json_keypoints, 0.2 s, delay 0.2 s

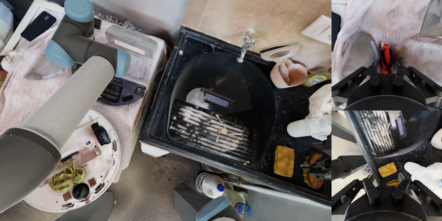R 306 -505 360, 0 0 -100, 76 -64 0, 74. L 732 250 160, 3 21 -98, -17 -96 -21, 52. Camera 311 17 935, 23 -12 -97, -3 -99 12
{"right": {"points": [305.3, -505.2, 480.0, 269.8, -474.7, 360.0, 341.5, -535.1, 360.0]}, "left": {"points": [727.8, 224.9, 277.1, 725.8, 215.0, 152.3, 737.8, 284.1, 167.2]}}

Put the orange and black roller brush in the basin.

{"right": {"points": [305.4, -505.2, 480.0, 269.8, -474.6, 359.9, 341.5, -535.2, 360.0]}, "left": {"points": [726.9, 224.2, 276.4, 728.1, 233.6, 155.7, 733.4, 264.1, 162.3]}}
